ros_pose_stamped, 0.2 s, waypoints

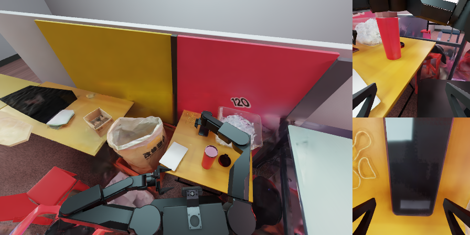R 596 -179 34, 4 -2 -100, -34 -94 0, 100. L 209 95 96, 10 -99 -12, -100 -10 -1, 99. Camera -68 70 942, 66 -3 -75, -6 -100 -1
right_pose: {position: {x: 0.5956, y: -0.1794, z: 0.0338}, orientation: {x: 0.985, y: -0.171, z: 0.019, w: 0.005}}
right_gripper: {position: 0.0998}
left_pose: {position: {x: 0.2092, y: 0.0952, z: 0.0958}, orientation: {x: 0.554, y: -0.506, z: 0.492, w: 0.442}}
left_gripper: {position: 0.0988}

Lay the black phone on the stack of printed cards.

right_pose: {position: {x: 0.5965, y: -0.1830, z: 0.0332}, orientation: {x: 0.985, y: -0.173, z: 0.019, w: 0.003}}
right_gripper: {position: 0.1000}
left_pose: {position: {x: 0.2093, y: 0.0953, z: 0.0957}, orientation: {x: 0.554, y: -0.506, z: 0.491, w: 0.442}}
left_gripper: {position: 0.0996}
